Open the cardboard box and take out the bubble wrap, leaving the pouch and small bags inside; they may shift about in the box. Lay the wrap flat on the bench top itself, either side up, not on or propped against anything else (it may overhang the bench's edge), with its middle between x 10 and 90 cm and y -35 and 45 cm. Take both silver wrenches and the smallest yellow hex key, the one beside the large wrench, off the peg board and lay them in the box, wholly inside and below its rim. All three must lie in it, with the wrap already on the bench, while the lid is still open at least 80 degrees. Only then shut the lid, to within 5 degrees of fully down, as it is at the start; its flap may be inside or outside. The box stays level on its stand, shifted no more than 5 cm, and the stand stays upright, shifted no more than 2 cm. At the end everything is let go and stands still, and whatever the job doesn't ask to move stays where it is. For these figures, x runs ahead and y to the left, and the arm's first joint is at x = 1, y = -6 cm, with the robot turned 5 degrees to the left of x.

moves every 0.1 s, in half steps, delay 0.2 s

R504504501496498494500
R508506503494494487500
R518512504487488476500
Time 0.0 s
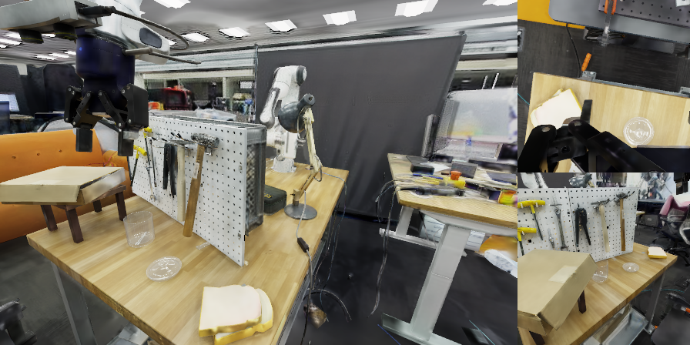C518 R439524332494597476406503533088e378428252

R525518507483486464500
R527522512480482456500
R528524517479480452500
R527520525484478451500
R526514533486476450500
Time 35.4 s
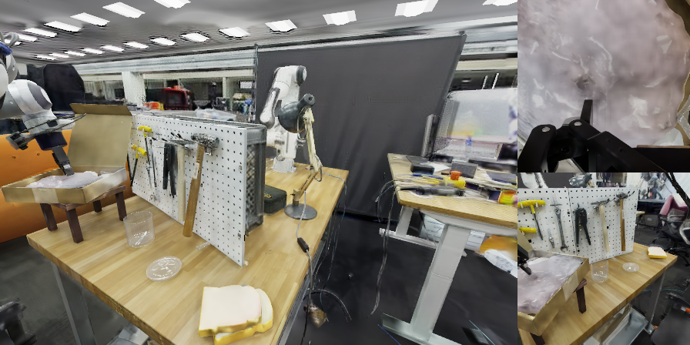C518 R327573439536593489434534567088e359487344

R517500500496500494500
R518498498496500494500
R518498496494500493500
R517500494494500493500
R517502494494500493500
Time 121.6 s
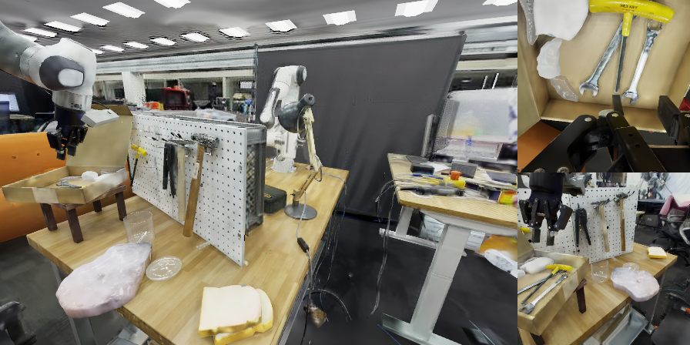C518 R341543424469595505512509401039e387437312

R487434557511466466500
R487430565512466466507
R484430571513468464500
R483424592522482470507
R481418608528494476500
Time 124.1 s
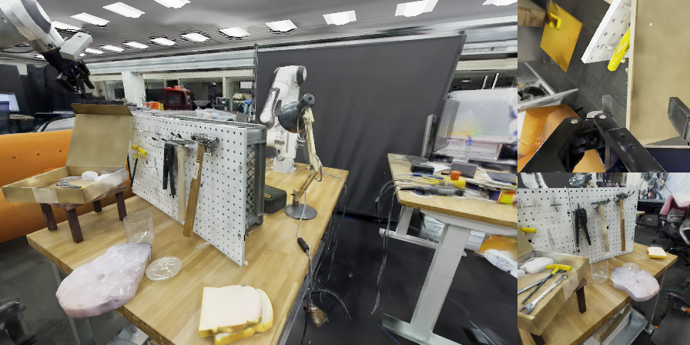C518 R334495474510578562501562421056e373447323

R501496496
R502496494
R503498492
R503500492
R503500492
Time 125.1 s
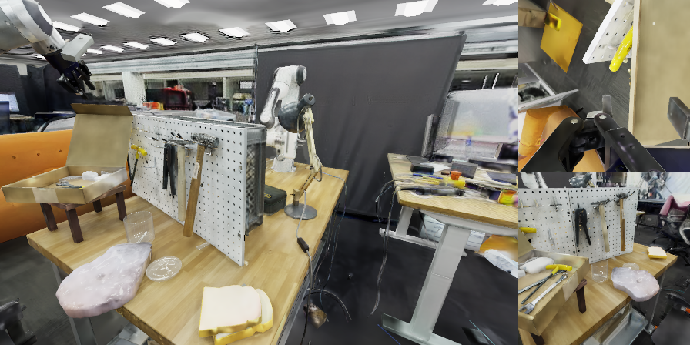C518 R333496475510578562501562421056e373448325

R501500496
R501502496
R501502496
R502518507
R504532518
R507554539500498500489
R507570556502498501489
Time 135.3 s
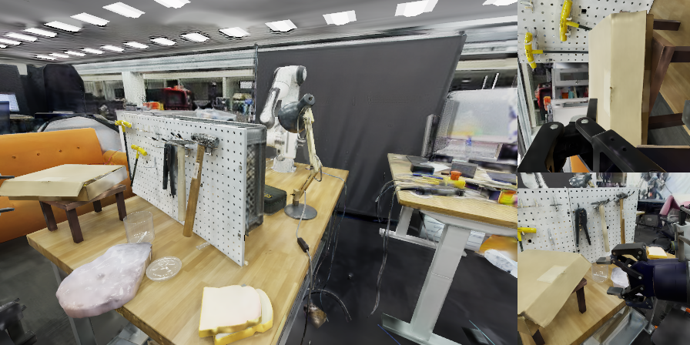C518 R340561382513527595501596472079e366432293

hold
hold
hold
hold
hold
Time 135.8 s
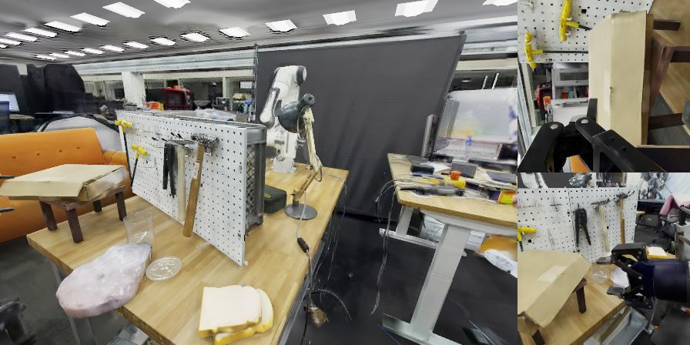C518 R340561382513527595501596472079e366432293

hold
hold
hold
hold
hold
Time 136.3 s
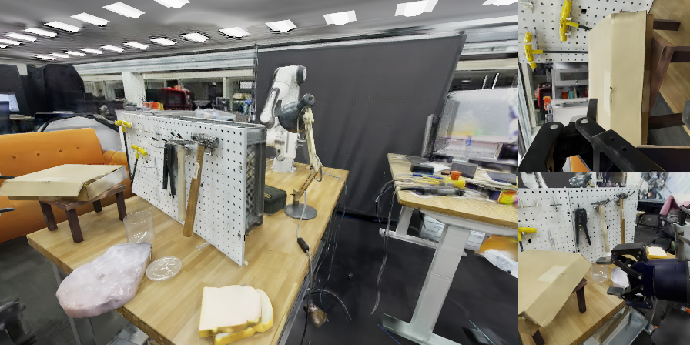C518 R340561382513527595501596472079e366432293

done
